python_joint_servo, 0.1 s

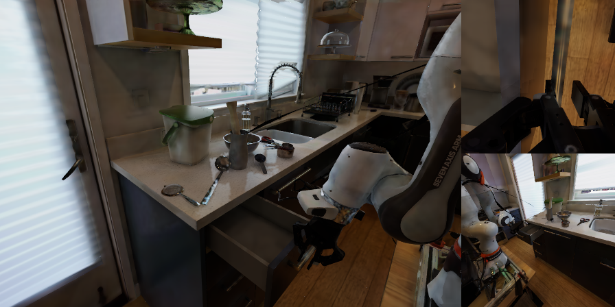R joints 27 -4 5 -171 6 183 -66, 323 185 -67, 21 11 -97, -98 0 -21, 25. Camera 173 661 417, 62 -69 -36, -74 -67 1
arm.servo_j([0.474, -0.061, 0.081, -2.992, 0.113, 3.190, -1.152])
arm.gripper.move(0.025)

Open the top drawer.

arm.servo_j([0.463, -0.275, 0.091, -3.007, 0.107, 2.956, -1.153])
arm.gripper.move(0.024)
